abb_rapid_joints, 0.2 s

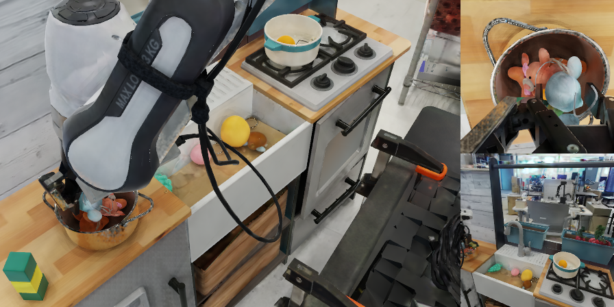R joints 10 62 3 -89 -4 163 24, 693 177 231, 19 7 -98, 14 99 9, 48. Camera 240 422 823, 41 -55 -72, -80 -60 0
MoveAbsJ [10.0,61.7,3.4,-89.2,-4.3,163.1,23.6], vmax, fine, tool0;
g_MoveTo 48.3;

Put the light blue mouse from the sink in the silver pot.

MoveAbsJ [9.2,51.7,3.8,-97.9,-4.3,161.4,23.5], vmax, fine, tool0;
g_MoveTo 47.5;
